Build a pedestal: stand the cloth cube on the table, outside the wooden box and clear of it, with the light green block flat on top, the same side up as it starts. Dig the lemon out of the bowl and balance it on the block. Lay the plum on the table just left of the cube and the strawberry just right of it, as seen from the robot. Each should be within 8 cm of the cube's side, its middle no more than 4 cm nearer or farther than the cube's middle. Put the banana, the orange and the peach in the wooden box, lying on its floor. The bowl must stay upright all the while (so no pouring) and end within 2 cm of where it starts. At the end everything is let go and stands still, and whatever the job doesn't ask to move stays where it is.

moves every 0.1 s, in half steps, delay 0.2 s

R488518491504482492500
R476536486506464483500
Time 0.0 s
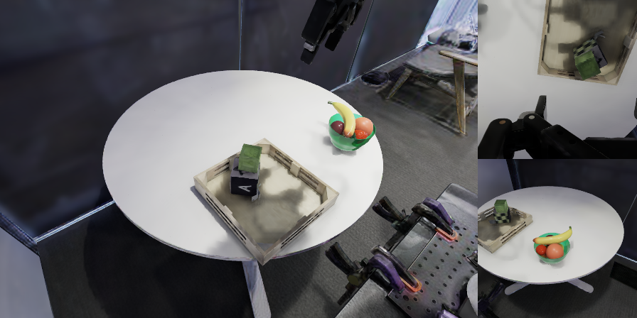C545 R535552367483598512433498425088e629466275

R462560478511442472500
R452576475513430465500
R447582477514422463500
R442582481516418462500
R439580486517416464500
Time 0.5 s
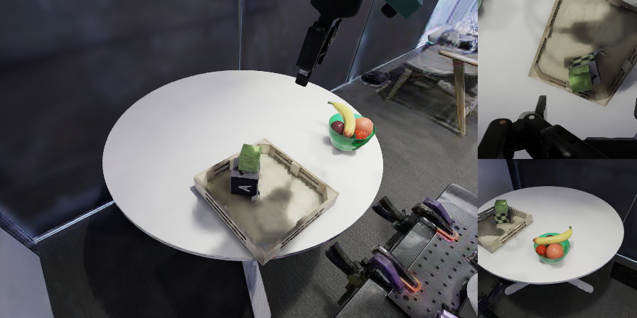C545 R530560362492599513456508410088e625466278

R438580489517416464500
R438580489515416465500
R438580489515418465500
R436580487514418463500
R436580487514416463500
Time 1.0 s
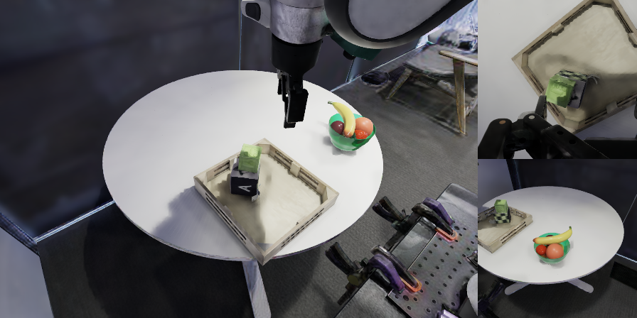C545 R520577355509597523515522404088e612468286

R434580488514416463500
R432582489513416465500
R432582489513416465500
R434584488512416464500
R435586490512416464500
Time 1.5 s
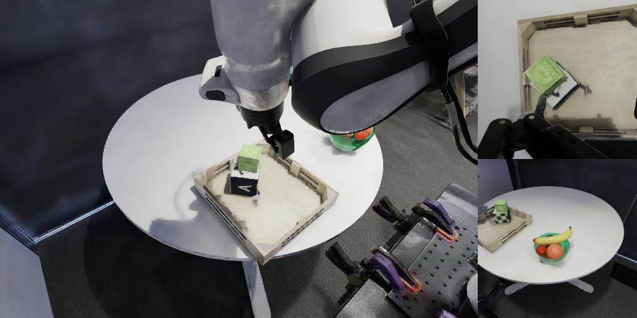C545 R511593351516591539566520428088e598472292

R435588490512416464500
R441590501511422466500
R447590511510426469500
R463580526507450478500
R475568537502470489500
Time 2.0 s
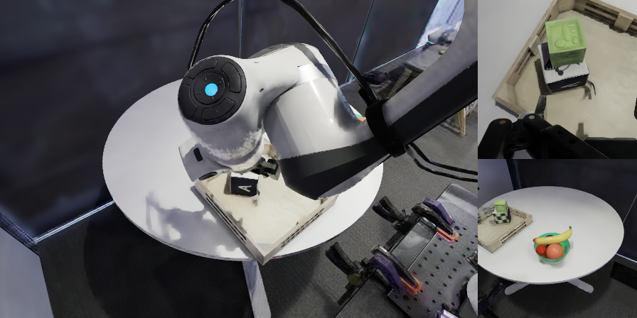C545 R503607348514584553594506466088e587478297

R485552540500484496500
R487538539500490500500
R487522528500494500500
R487510517
R486504509
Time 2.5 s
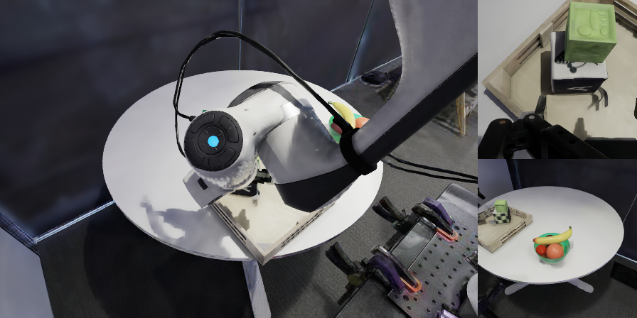C545 R501619352512582557598499481088e579484302

R488500509
R490500508
R490500508
R492502507
R496502506
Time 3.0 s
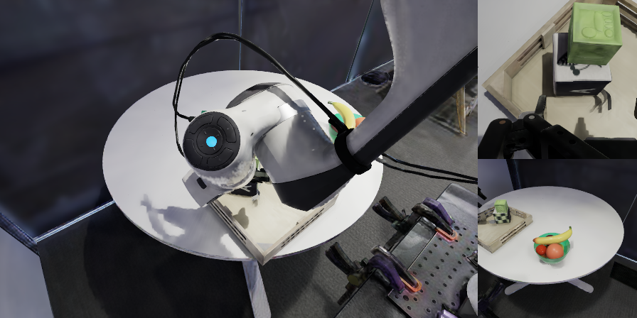C545 R500619353511582557598499482088e578485302

R497504503
hold
hold
hold
hold
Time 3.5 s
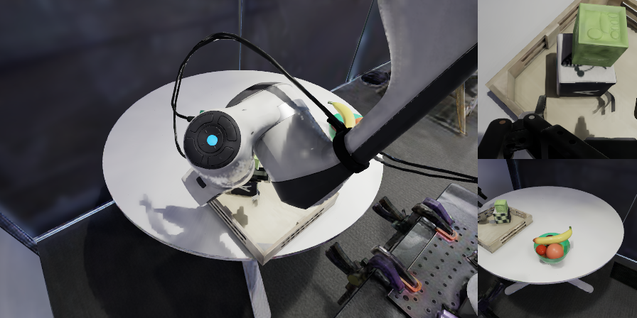C545 R500620354510582557599499483088e578485303

hold
R510512516
R518528532499498503500
R519548546
R520562548
R516560537
R508552527
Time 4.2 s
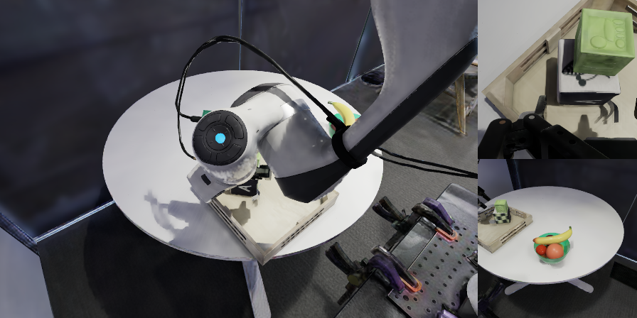C545 R502624360509582557599499485088e577487305

R499542520
R495534517
R494522513
R496518512
R498516511
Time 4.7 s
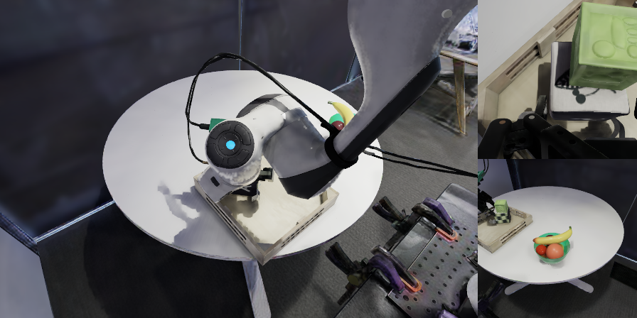C545 R503633365509582556599499486088e574491309

R500516511
R499516509
R499516509
R499518509
R498514507
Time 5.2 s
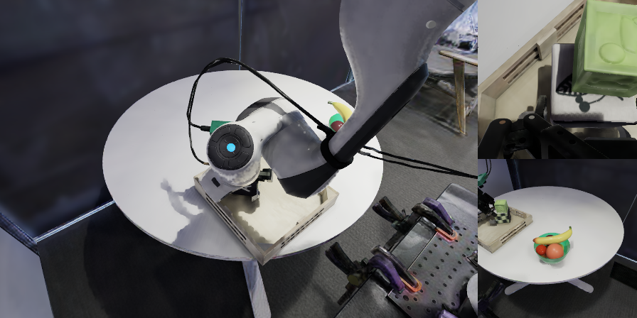C545 R503635366509582556599499486088e573493311

R498510505
R499506503
hold
hold
hold
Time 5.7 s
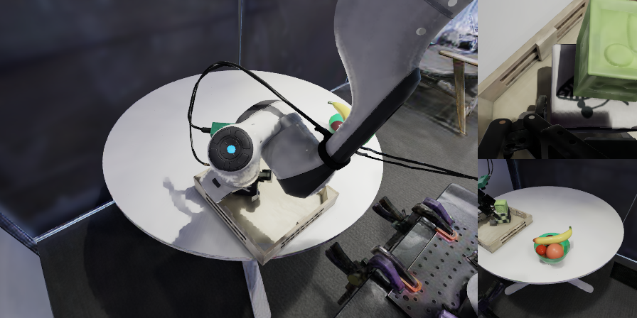C545 R503637368509582556599499486088e572495312

R497500499501504502460
R499500498501502502460
R499500498500502500460
R499500498500502500460
R501502497499500498460
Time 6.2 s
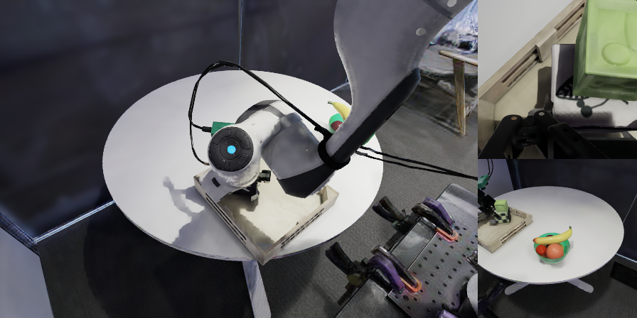C545 R503637368509582556599500484070e572495312

R501502497499500498460
R501502497499500498460
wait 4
R501478497
R501452497
R504408499
R504366499
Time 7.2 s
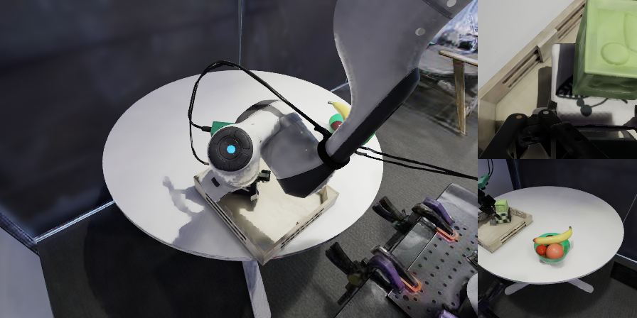C545 R503637368509582556599500484070e573493311

R527338528504512499490
R556328554503524497490
R591368592501534497490
R614414620499538498490
R626464639499540496490
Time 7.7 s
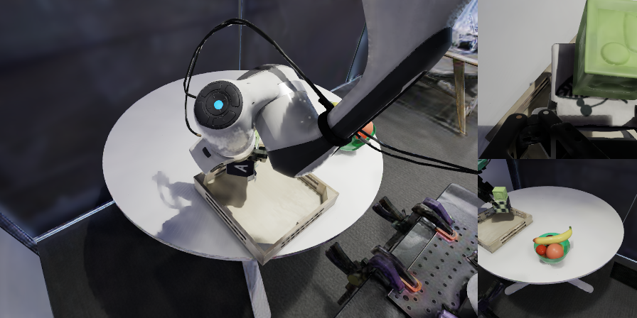C545 R502617373512582556597501477070e579487309

R628496647499542496490
R618516648499542496490
R603526648499542498490
R592536647499542498490
R587544649499542498490
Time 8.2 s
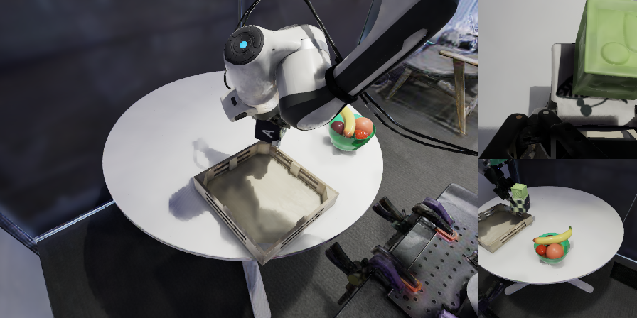C545 R527613402528582550586501450070e585487316

R582554649499542498490
R580562649499542498490
R567568631499538498490
R554570612499534496490
R529568573499522496490
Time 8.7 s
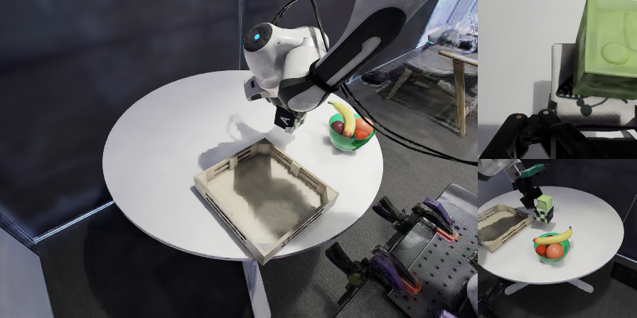C545 R543622426539582541572501430070e583497328

R507564542499514498490
R495552521499506498490
R493538511
R495522508
R495512508
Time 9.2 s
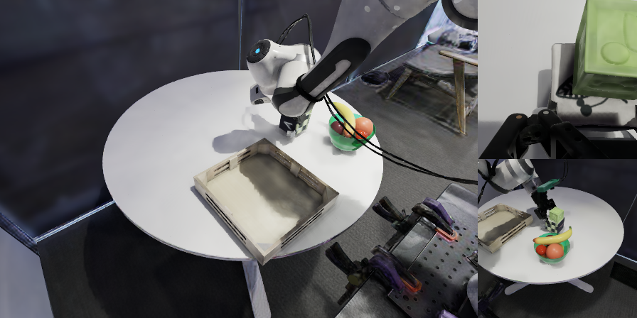C545 R549637436544582535564499423070e581511338

R496504508
R498502505
hold
hold
hold
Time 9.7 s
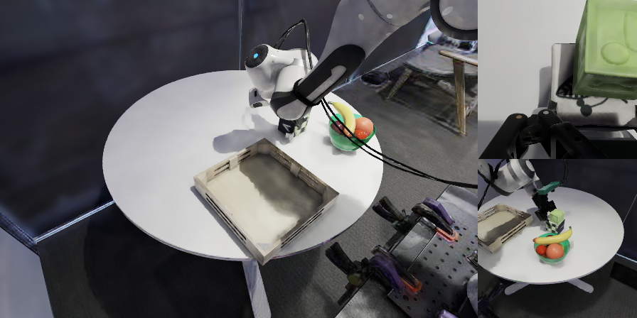C545 R548639437544582536563499423070e580514339

hold
hold
hold
hold
hold
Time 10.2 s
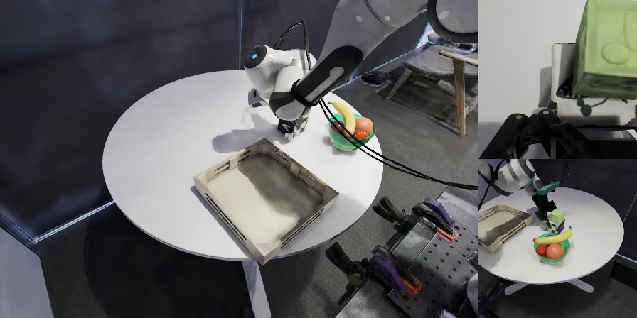C545 R548639437545582536562500422070e579515339

hold
R502500499500500500519
R502500499500500500519
R502500499500500500519
R502500499500500500513
R500496500
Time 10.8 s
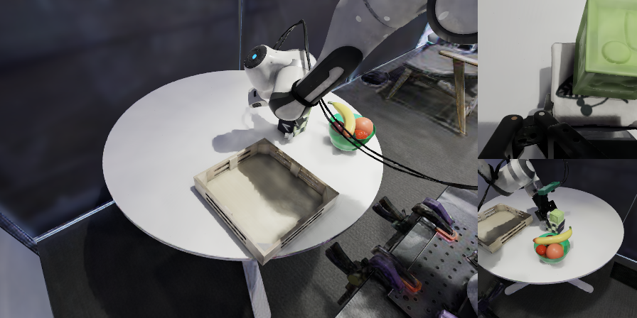C545 R548639437545582535562500422080e579515339

R499492503
R499492503
R498492501
R500494500
R499494498
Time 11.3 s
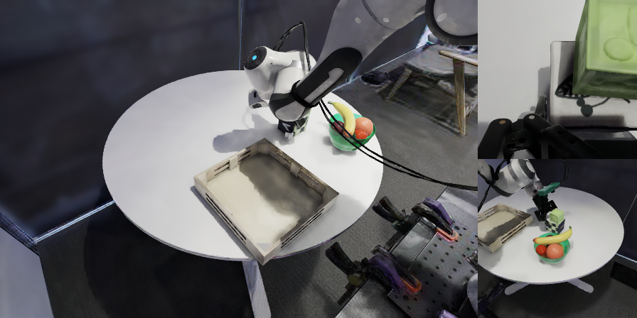C545 R548639437545582535562500422088e579515339

R501496497
R501496497
R493476486
R483458476
R467426461
R456402444
R450384433498508501500
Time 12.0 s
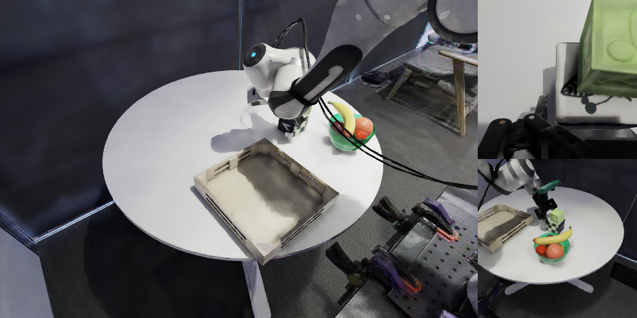C545 R547636438544582536562501422088e579513338

R451374431497514503500
R494398443500538511500
R538426458504558518500
R575454477508574523500
R593472487509582524500
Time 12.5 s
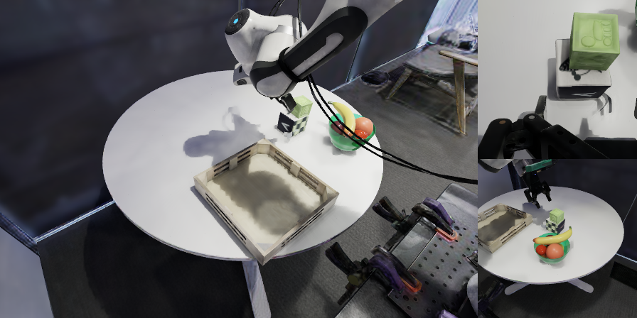C545 R537616430545583533554504416088e579504331

R597480490510584526500
R592478490510584526500
R589476487510586526500
R586474484510586526500
R583474482512586526500
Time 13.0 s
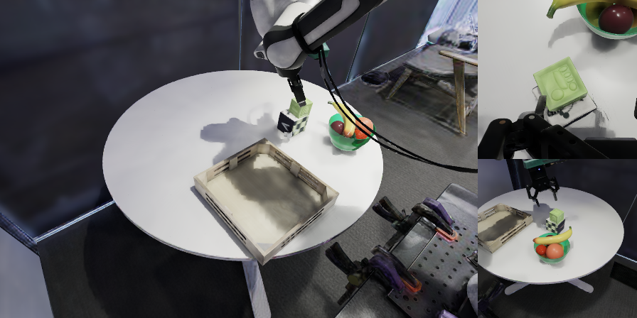C545 R553609430542590514498516401088e587497331

R583476482512584526500
R583478482512584526500
R582480485512584527500
R581482489513584529500
R580484492515584529500
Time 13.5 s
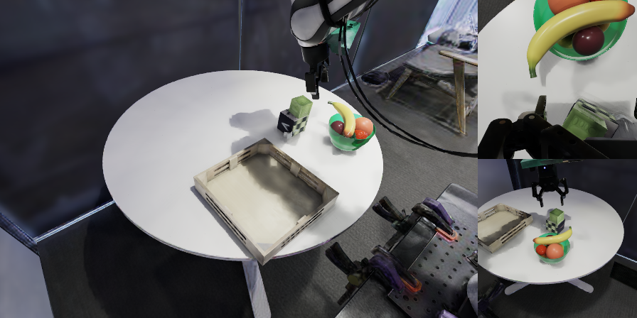C545 R567605430532595500448518416088e594492331

R580486492515584529500
R578488491515584529500
R578494491515584529500
R579498490514584527500
R562516488512570521500
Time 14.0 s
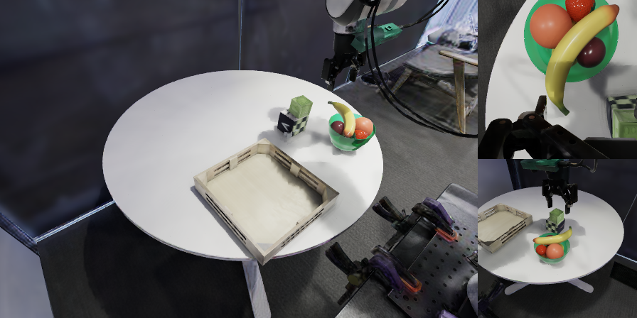C545 R583602431514599495410510457088e603486328

R543532489511554517500
R519540487508532510500
R504542488504518505500
R497530492503508503500
R495518498
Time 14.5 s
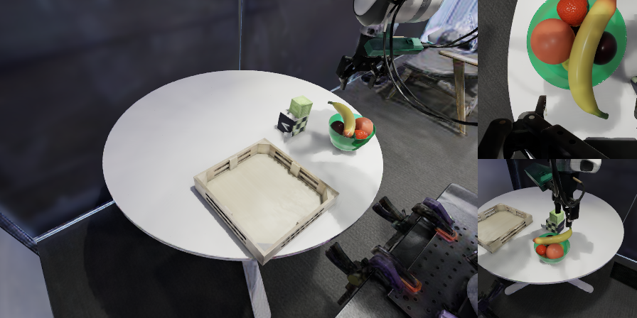C545 R593605430501600498400501494088e608483327

R494512502
R494510502
R494510502
R494510502
R496508501
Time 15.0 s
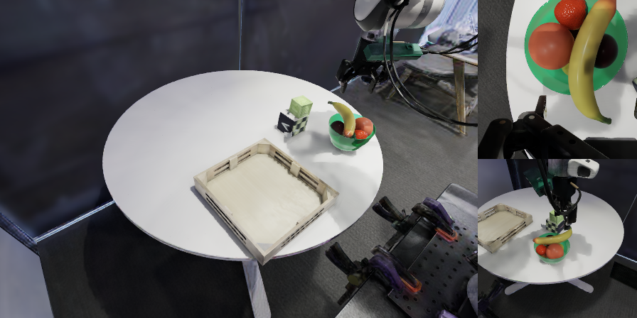C545 R593607429500600499400500496088e608483327

R498506501
R501504502
hold
hold
hold
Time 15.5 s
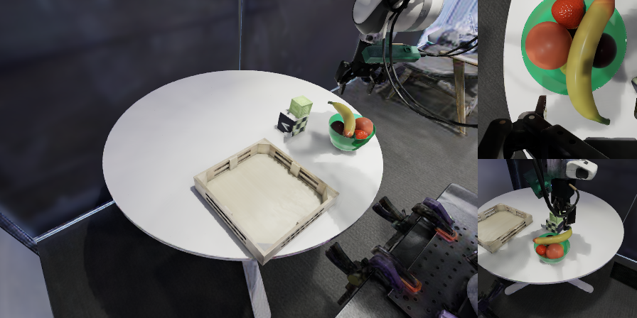C545 R592608429500600499400500497088e608483327

hold
hold
hold
hold
R499518503500496500468
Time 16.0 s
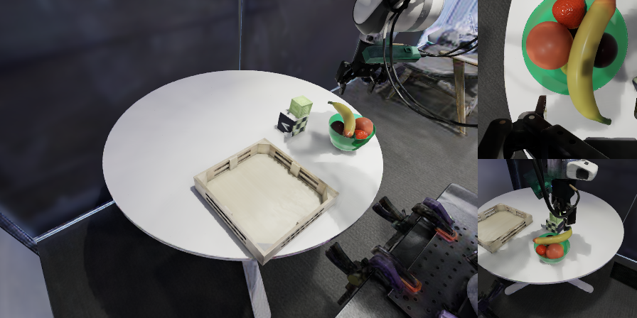C545 R593608429499600499400499497088e608483327

R500538504500492500468
R500560504499488498470
R501576504499484498481
R501578504500486500491
R501576504500488500500
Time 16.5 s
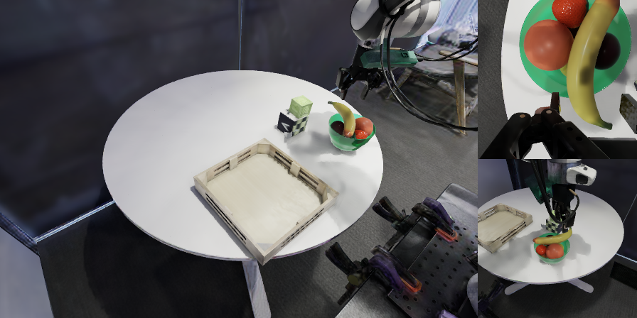C545 R592614429500600500400500494056e607485329

R503562503500492500500
R501548504500494500500
R501534504
R500524506
R500514506
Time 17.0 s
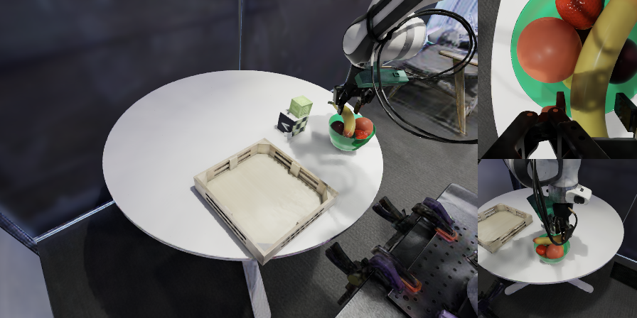C545 R593627429501600499400501491056e606490335

R500506506
R498502507
R498500507
R498500507
R500500506
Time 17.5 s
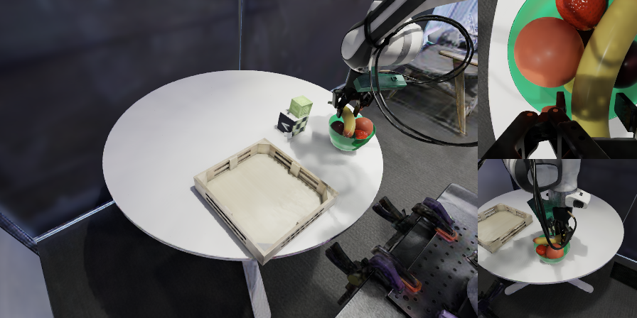C545 R593628429501600500400500491056e605491336

R500500506
R500500504
hold
hold
hold
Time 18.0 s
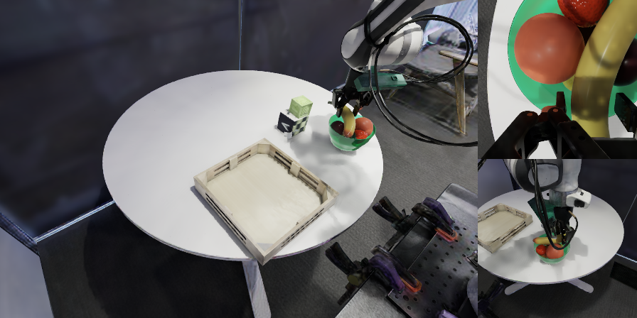C545 R592628430500600500401500489056e605491336

hold
hold
hold
R501500497500500500460
R501500497500500500460
R501500497500500500460
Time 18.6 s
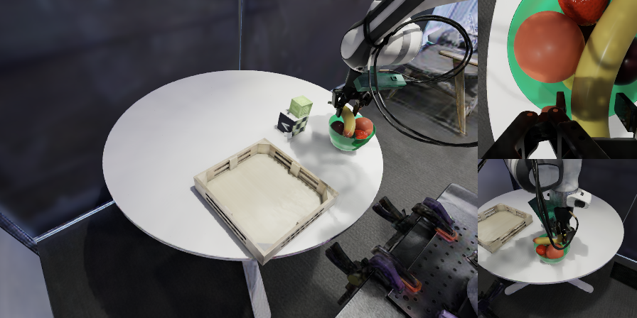C545 R592628430500600500401500489054e605492336

R501500497500500500460
R501500497500500500465
R501500497500500500467
R501500497500500500467
R501500497500500500467
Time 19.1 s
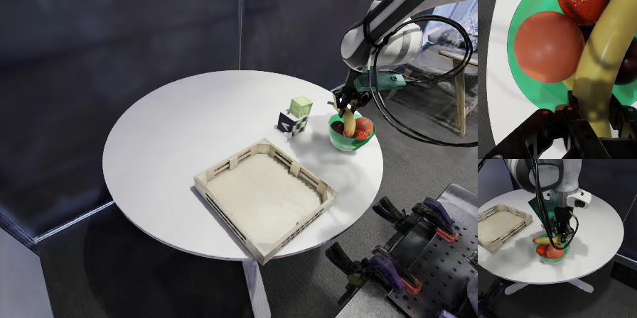C545 R592628430500600500401500489034e605491336

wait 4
R501474497
R501450497
R483412483
R469380467
R431380429
R403392397
R382432369
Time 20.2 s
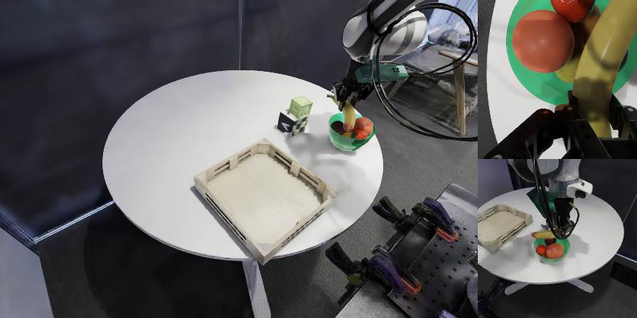C545 R588617429498600501401498488034e605487330

R375464356498502494490
R376496354498502494490
R379514361500502494490
R384530374504502494490
R384538383507504495490
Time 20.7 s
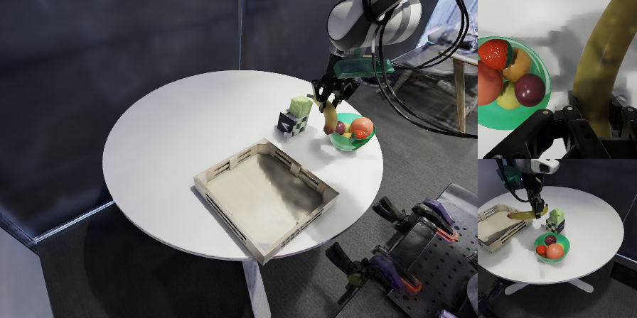C545 R564610408498600498401498487034e603479318

R385550389507504495490
R386560393506504498490
R390576404506504498490
R393594411506504498490
R415604435506502498490
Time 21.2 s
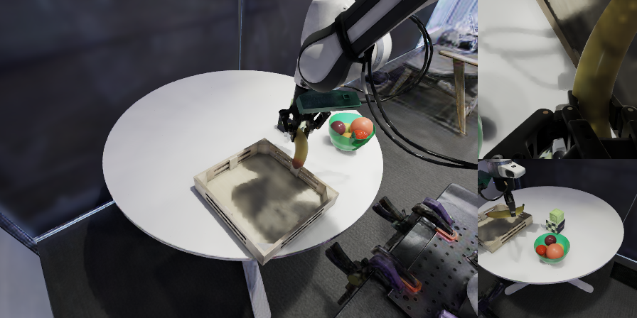C545 R537621382499600497401499487034e594480313

R432610455506502498490
R460598485506502498490
R477586506506504498490
R485566518506504498490
R486550520506504500490
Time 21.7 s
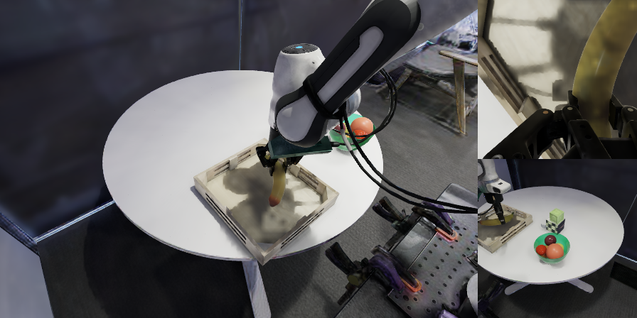C545 R527639370500600497401500487034e583487315

R485536518
R485526516
R487516516
R486508514
R486504514
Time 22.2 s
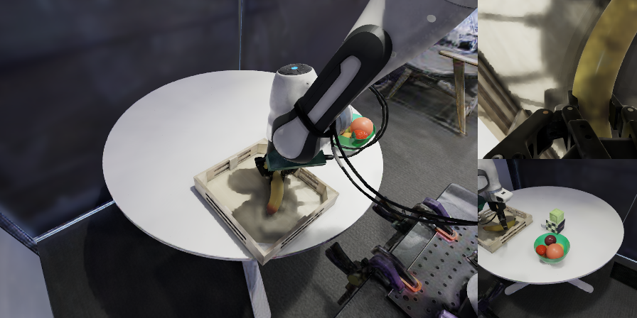C545 R527646371500600498401500488034e579492319

R488504513
R488504513
R489504510
R492504507
R497504503
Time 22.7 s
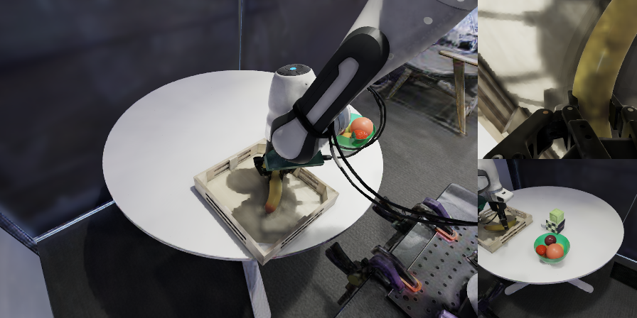C545 R526647372500600499401500489034e579493319

hold
hold
hold
R500502500500500500533
R500502500500500500533
